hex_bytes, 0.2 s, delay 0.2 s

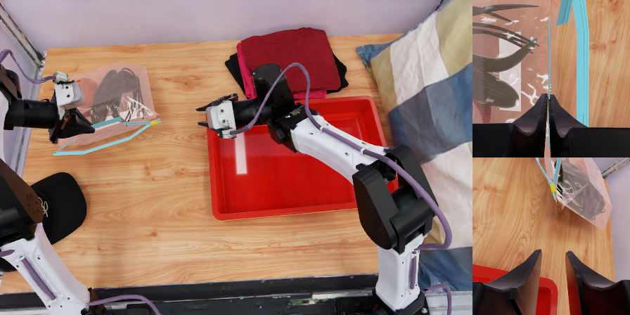R -78 712 416, -97 25 1, -15 -60 79, 25. L -340 739 400, 76 61 24, 30 1 -95, 1. Camera 866, 0 92 40, 100 0 0

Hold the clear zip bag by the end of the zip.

7FD7F87FD805805811BBC7FC7FD801800800800FFF
